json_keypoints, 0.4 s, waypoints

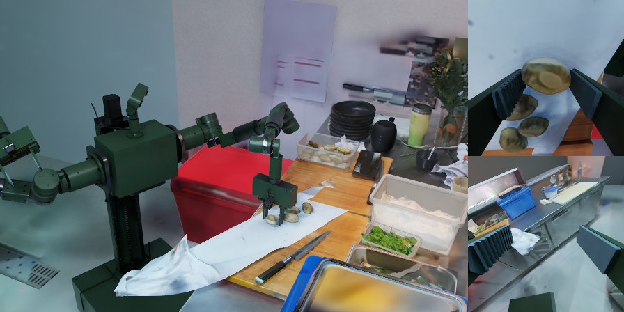R 262 -470 326, 92 -1 -38, -13 -95 -28, 86. L 641 214 62, 0 0 -100, -96 -26 0, 56. Base. Head 48 29. Camera 1640 -789 1067, -68 56 -47, 64 77 0
{"right": {"points": [151.2, -468.5, 371.7, 269.0, -420.0, 340.9, 255.1, -520.4, 311.0]}, "left": {"points": [640.8, 214.5, 182.3, 604.3, 204.0, 62.2, 678.0, 224.1, 62.4]}, "base": [0.0, 0.0, 0.000], "head": [0.838, 0.501]}

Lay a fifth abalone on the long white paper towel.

{"right": {"points": [151.1, -468.4, 371.5, 269.0, -419.9, 340.7, 255.1, -520.4, 311.0]}, "left": {"points": [640.6, 214.3, 182.5, 596.6, 201.7, 62.4, 685.5, 226.0, 62.6]}}
